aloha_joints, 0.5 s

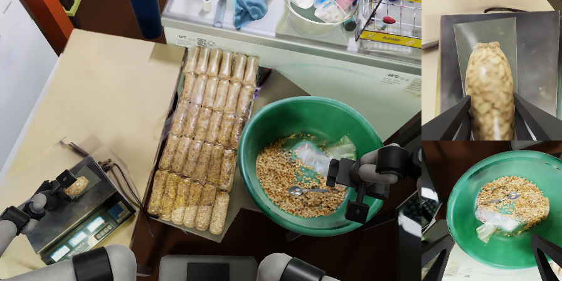R joints -38 114 -19 -116 5 -75 -79, 296 -373 396, -2 -8 -100, 28 96 -8, 90. L joints -25 111 -54 -112 46 -3 -25, 324 447 162, 44 -23 -87, -67 -72 -16, 40. Camera 58 -38 1216, 40 2 -92, 3 -100 -2
[-0.430, 1.936, -0.940, -1.960, 0.801, -0.049, -0.435, 0.44, -0.672, 1.991, -0.327, -2.020, 0.092, -1.302, -1.376, 1.00]

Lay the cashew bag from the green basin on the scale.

[-0.406, 1.911, -0.947, -1.914, 0.812, -0.075, -0.409, 0.20, -0.672, 1.991, -0.327, -2.020, 0.092, -1.302, -1.376, 0.99]
